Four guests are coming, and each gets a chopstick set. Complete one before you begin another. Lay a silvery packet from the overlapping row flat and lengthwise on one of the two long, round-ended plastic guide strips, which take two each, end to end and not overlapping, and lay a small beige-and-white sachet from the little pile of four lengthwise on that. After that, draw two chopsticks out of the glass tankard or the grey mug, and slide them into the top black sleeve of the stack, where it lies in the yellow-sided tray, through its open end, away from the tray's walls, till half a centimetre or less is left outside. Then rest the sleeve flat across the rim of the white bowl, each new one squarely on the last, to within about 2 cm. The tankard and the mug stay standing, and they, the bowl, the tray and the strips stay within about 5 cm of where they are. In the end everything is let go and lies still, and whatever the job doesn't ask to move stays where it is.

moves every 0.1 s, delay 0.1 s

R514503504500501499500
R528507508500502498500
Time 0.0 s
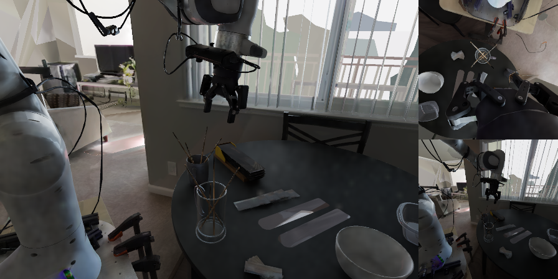C523 R505556410485599496432492573089e418463348

R542509512500504497500
R538508510500503497500
R542508511500504497500
R546508512500505497500
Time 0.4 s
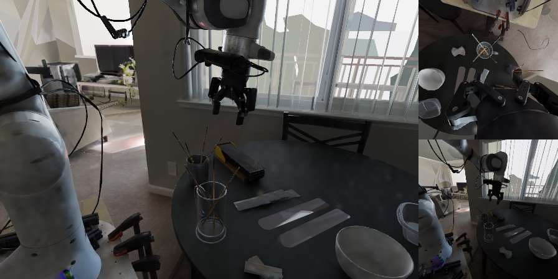C523 R512558413487599498434493574089e423463351

R551507513500505496500
R541505510499505497500
R543507511499505497500
R546507512499505496500
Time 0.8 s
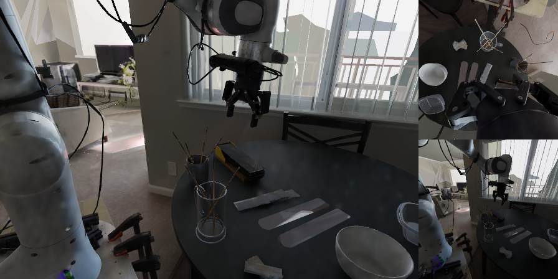C523 R523561416490599499436494576089e430464356

R552508513500505496500
R542506509499504497500
R544507510499505497500
R547507511499505496500
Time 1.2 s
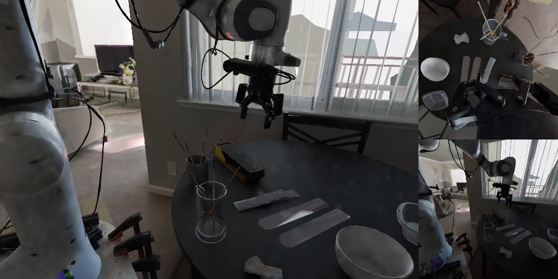C523 R534563420493600499438496578089e438466361

R549507513500505496500
R542506510500505497500
R539506509499504497500
R535505508500504497500
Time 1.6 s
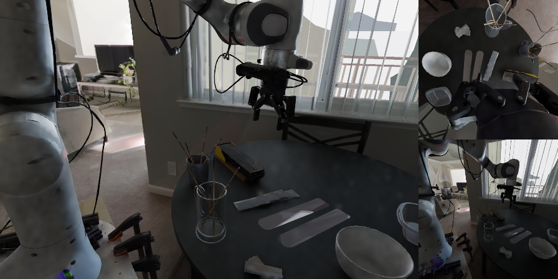C523 R544566423496600500440498580089e445469366

R532503508500504497500
R529503507500504497500
R525502506500503498500
R522501505500503498500
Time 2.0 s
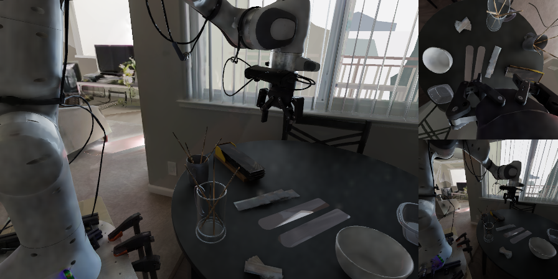C523 R551567425498600500442499581089e449472369

R520501504500503498500
R519501504500503498500
R518501504500503499500
R518501504500503499500
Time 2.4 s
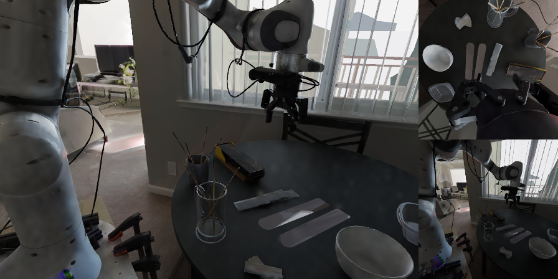C523 R554568426499600500443499582089e452473370

R515500503
R512500502
R509499501
R507498500
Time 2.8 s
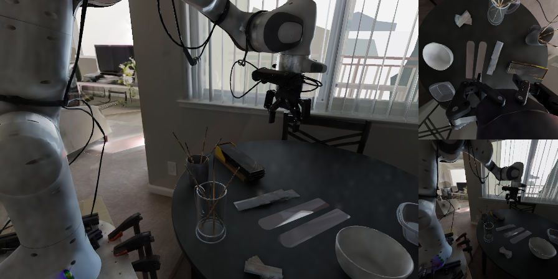C523 R557569427499600500444500583089e454475371

R506498500
R506498500
R505499500
R503500500
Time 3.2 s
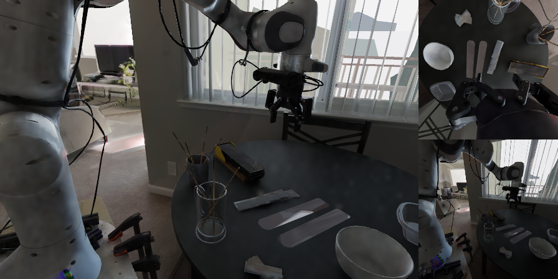C523 R558568427500600500444500583089e454475372

hold
hold
R498499500
R497499500
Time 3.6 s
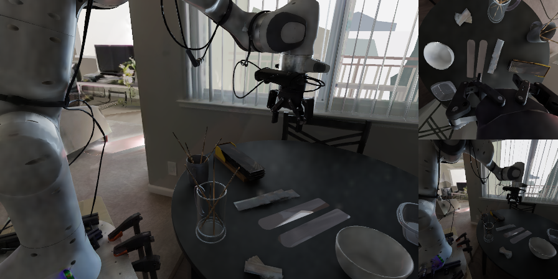C523 R559569427500600500445500584089e455475372

R497499500
R498499500
R498499500
hold
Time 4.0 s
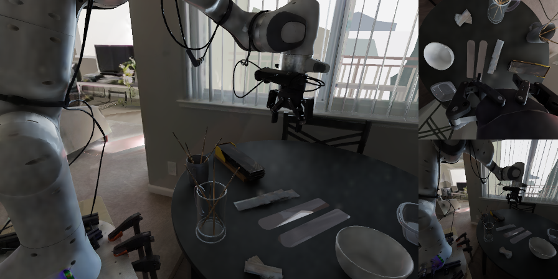C523 R559569427500600500445500584089e455475372

hold
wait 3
R495500514500501500473
R491500529499502501473
R488500540499503501476
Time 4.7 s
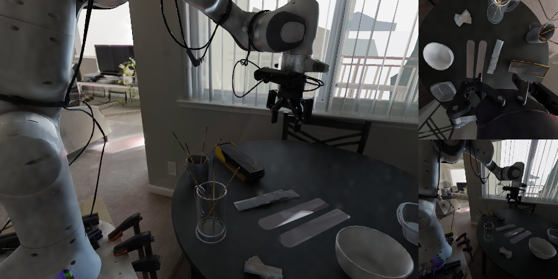C523 R558568428499600500446499584081e455476372

R485511541499504502486
R483523537498504502495
R483532530498504502500
R483539519498504502500
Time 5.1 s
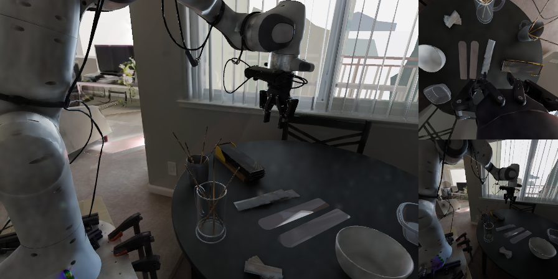C523 R552570439497600500449498586062e455477375

R483544509499504501500
R483547502499504500500
R482548495500504500500
R481548491500504500500
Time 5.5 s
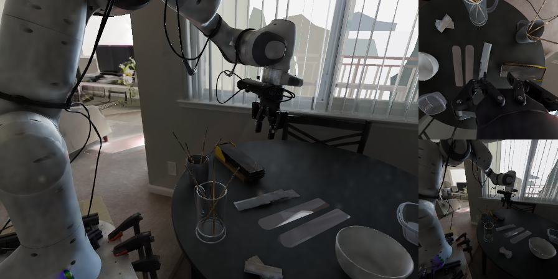C523 R546582442493600497452499588062e456479378

R481547489500505500500
R481547487501505500500
R481547486501505500500
R481546485501505500500
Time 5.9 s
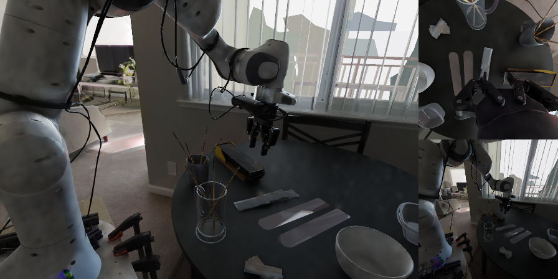C523 R541595438491600496456500590062e457479379

R482546483500505500500
R483546483500505500500
R484546483501505500500
R484547483501505500500
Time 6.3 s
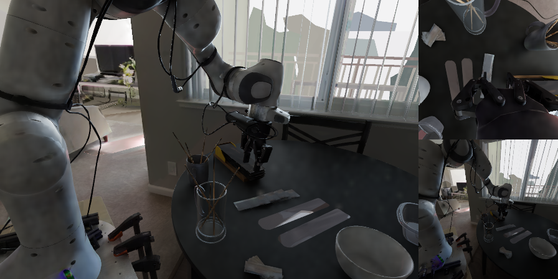C523 R535608434489599495459500591062e458480379

R485548483500505500500
R487546483500505499500
R491535487500504499500
R494530490501503499500
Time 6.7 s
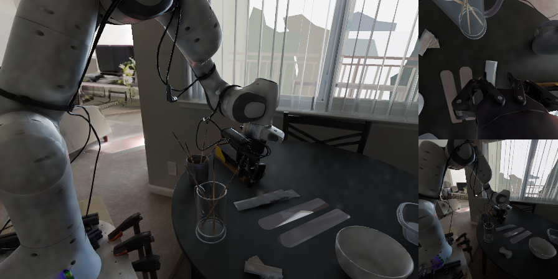C523 R531621429487599494463500593062e460483381

R496526492501503499500
R498524493501503498500
R498522494501503498500
R498520494
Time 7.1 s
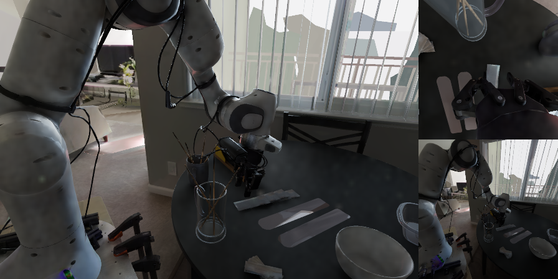C523 R529628427486599494465500594062e462485383

R499516495
R500514496
R501513497
R501513497
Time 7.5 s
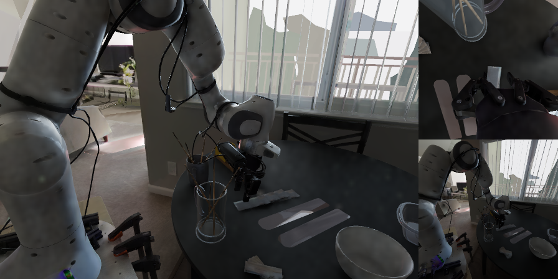C523 R528632427486599494466500594062e464486384

R501514497
R501513498
R501510498
R502507499
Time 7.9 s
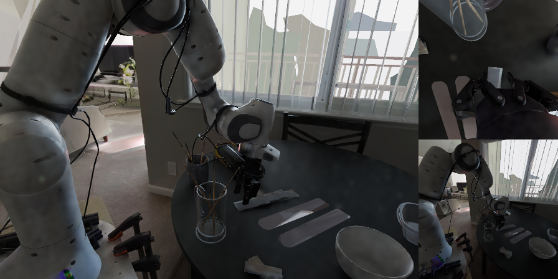C523 R528634426486599494466501594062e464488384

R502505499
R502504499
R502504499
R501504498
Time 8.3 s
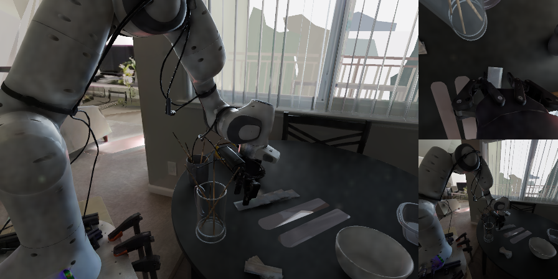C523 R528635426486599495467500594062e465488385

R500503498
R500501498
R500500498
hold
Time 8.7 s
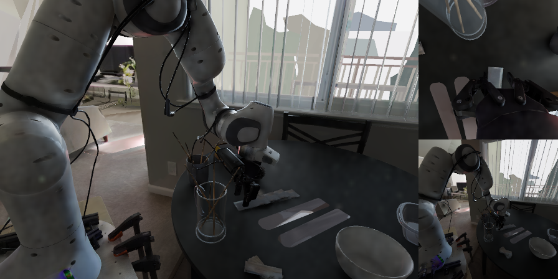C523 R528636426487599496467500595062e465488385

hold
hold
hold
hold
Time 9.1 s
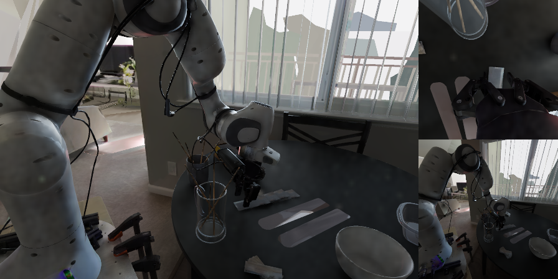C523 R529636426487599496467500594062e465488385

hold
hold
hold
hold
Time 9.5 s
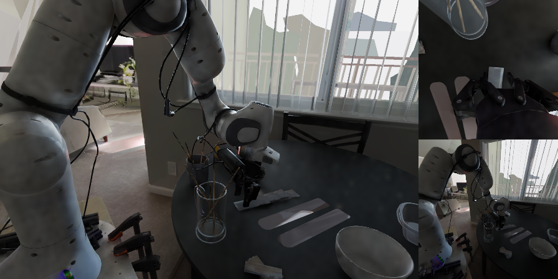C523 R528636426488599496467500594062e465488385

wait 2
R500502500500501501500
R500505500
R500508500500502501500
R501511500500503500500
R501513500500503500500
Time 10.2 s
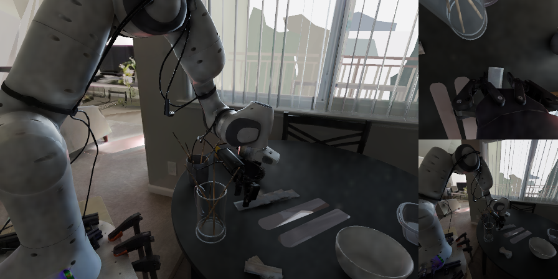C523 R528636426487599496467500595062e465488385

R502513500499503500500
R502511500
R503508501
R504506502
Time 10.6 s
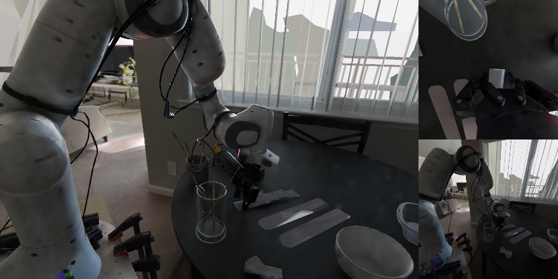C523 R528638425487599496468500595062e466489385

R504505503
R504505503
R503504503
R503503502
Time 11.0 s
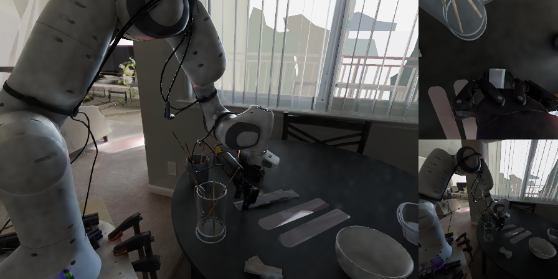C523 R528639425487599496470500595062e466490386

R502501502
hold
hold
hold
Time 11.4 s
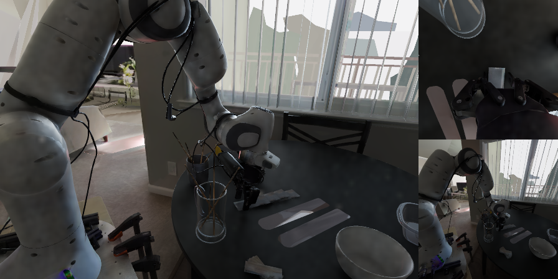C523 R529640426487599496471500596062e467491386

R499499499
R499499498
R499499498
R499499498
R499499498
R499499498
R499499498
R499499498
R499499498
R499499499
R499499499
R498499499
R498499499
R498499499
R498500499
R499501499
R499501499
R499502500
R500503500
R500503500
R500504500
R501504500
R501505501
R501506501
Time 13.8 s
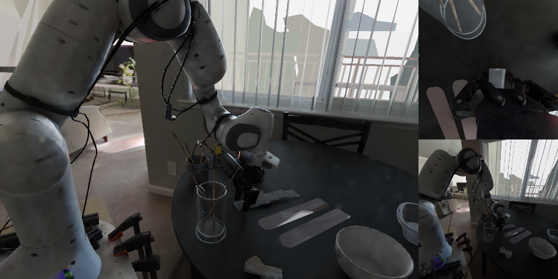C523 R528640426487599495470501595062e467491386

R501506501
R502507501
R502507501
R502508502
R503508502
R503508502
R504508503
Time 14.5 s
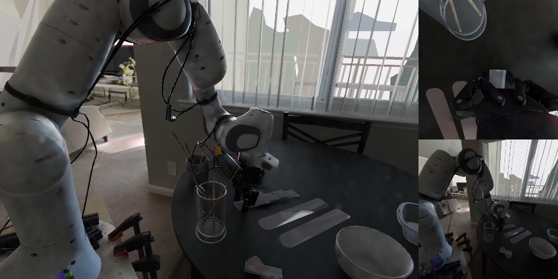C523 R528641425486599495470501595062e467491387

R504508503
R504508503
R505508503
R505508504
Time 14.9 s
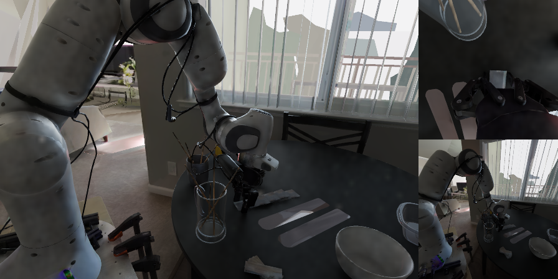C523 R527642425486599494470501595062e467492387

R505509504
R500500500500500500500
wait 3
R500499500500500500460
R500499500500500500460
R500499500500500500460
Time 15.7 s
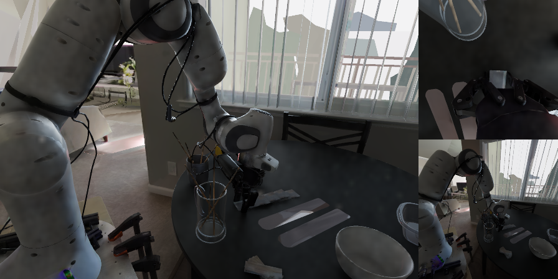C523 R528642425486599495470501595054e467491387

R499501499500500500460
R499502499500500500460
R499502499500500500460
R499502499500500500460
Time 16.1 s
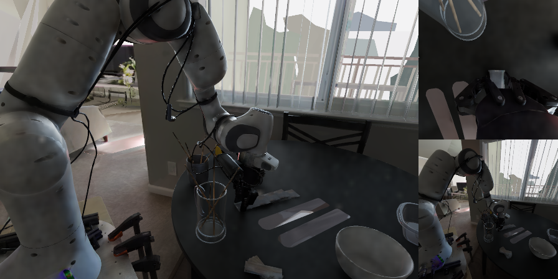C523 R528641425486599495470501595045e467491387

R499502499
R499502499
R499502499
R499502499
R499494499
R499485499
R512476497500498500490
R525466496500497500490
R538471493501496500490
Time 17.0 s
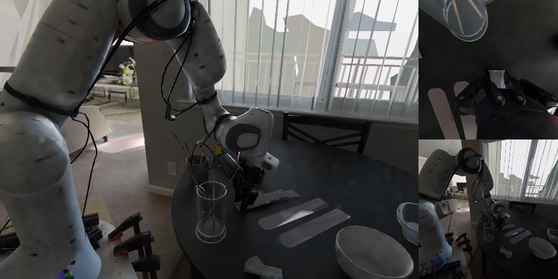C523 R528640424486599494470502595045e467491386

R547480490502495500490
R550491488502494500490
R543494478502493500490
R535494472501492500490
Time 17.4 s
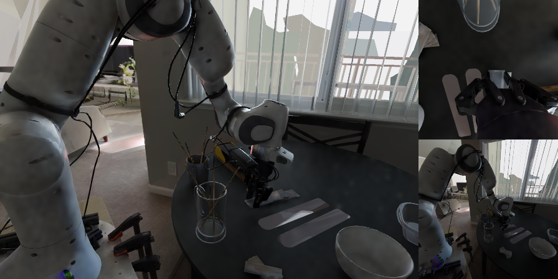C523 R539633419487599494467501595045e468490383

R527491469501492500490
R519491479501494500490
R513497484502494500490
R509501488502494500490
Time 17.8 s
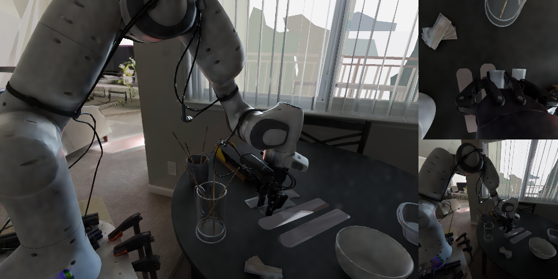C523 R546633409487599493464502593045e471490379

R507505488502494500490
R506507489502495499490
R507507491502495499490
R508508497502496498490
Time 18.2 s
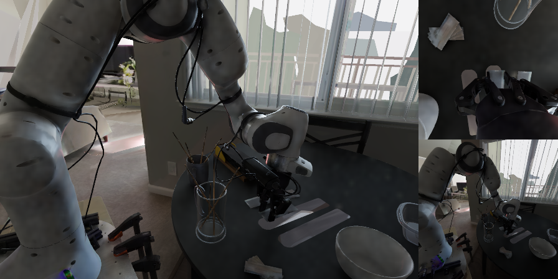C523 R546634404486599493461501592045e472491378

R509509501502496498490
R509510504502497498490
R509510505502497497490
R510510506502497497490
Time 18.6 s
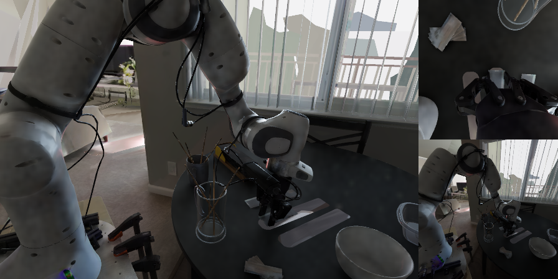C523 R545637403485599493460501592045e473492378

R510509507502497497490
R510506507502497498490
R510503507502497498490
R511501508502497498490
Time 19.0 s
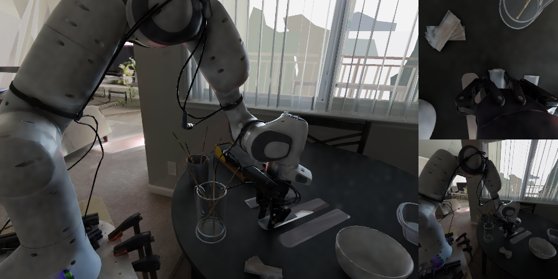C523 R545639402485599492460501592045e474493378

R512500508502497497490
R512500508502497497490
R512500508502497497490
R509500507502498498490
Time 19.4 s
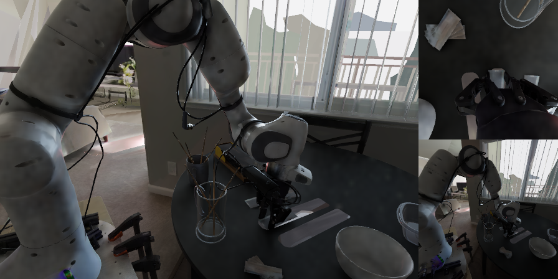C523 R546639403486599493459501591045e474493378

R507501506
R504501504
R502501502
hold
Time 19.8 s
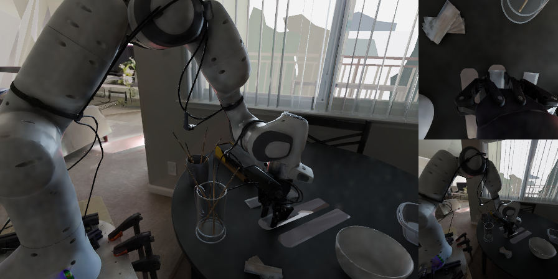C523 R548639404488599493458501591045e474494378

hold
hold
hold
R499499500501501500540
R499499500501501500540
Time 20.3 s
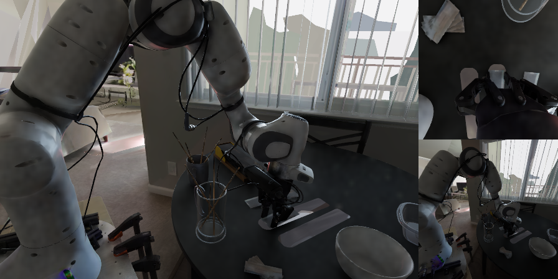C523 R548639404488599493458501591045e475494378

R499492500501500500540
R499486500500500501536
R505478492500505499527
R511471484500511498518
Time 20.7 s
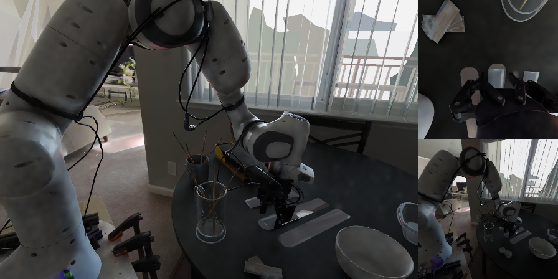C523 R549639404489599494458500591075e475494378

R512477469499515498509
R510487458499518498500
R505497452498519498500
R495500450499519498500
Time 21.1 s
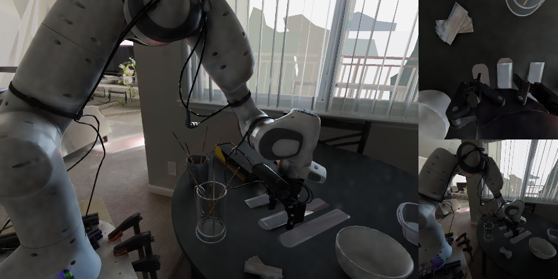C523 R555634397491600496469501595089e474492375

R489498451499519497500
R483495452499518497500
R483492465499514498500
R478488467500514497500
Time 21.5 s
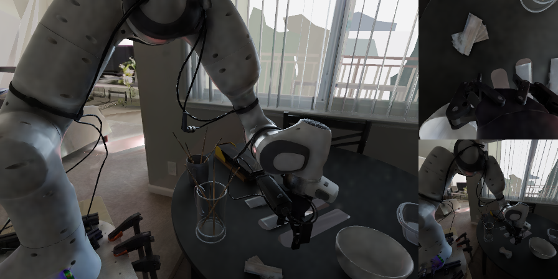C523 R556636382493600497485502599089e475490371

R475486466500515497500
R472484461500517497500
R475485468500514498500
R469482472500515497500
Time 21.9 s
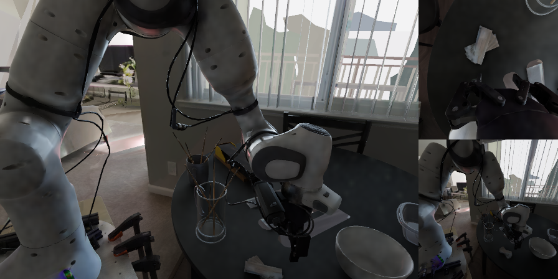C523 R552635371495600498498502600089e472487368

R464479477501515497500
R460478480501515497500
R462479484501514498500
R466487489501513498500
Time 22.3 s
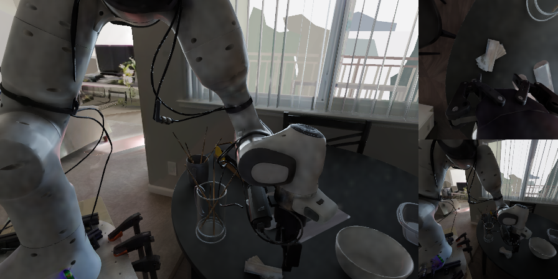C523 R545632363498600499510501599089e468482364

R471494494501512498500
R474501497501510498500
R478503498500509499500
R481503499500508499500
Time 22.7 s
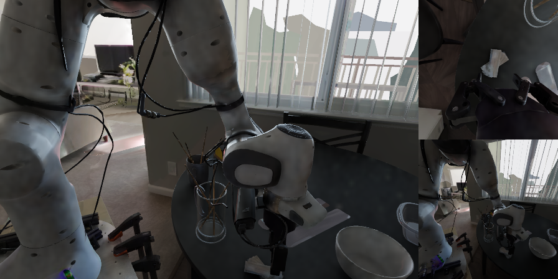C523 R539631360499600500520500598089e464479363

R486503502500506499500
R490503503500504499500
R492505504500503499500
R494506503
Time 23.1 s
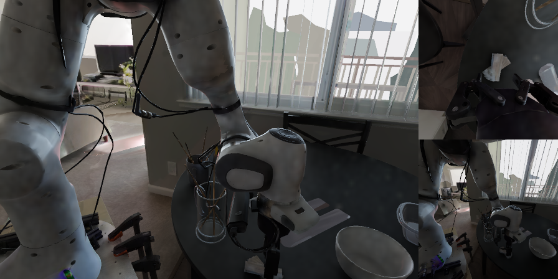C523 R537633359500600500523500597089e464479363

R494505502
R495504501
R495502500
R496501500
